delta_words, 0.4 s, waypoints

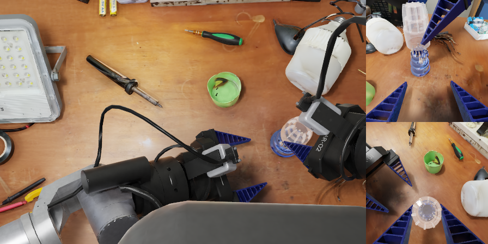R 152 769 166, -57 74 35, 52 0 85, 48. L 86 823 121, 87 41 28, 31 -1 -95, 81. Camera 880, -5 97 23, 100 5 0

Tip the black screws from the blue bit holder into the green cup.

R right 1 down 20 close 43 L left 1 down 1 tipaway 0 open 1
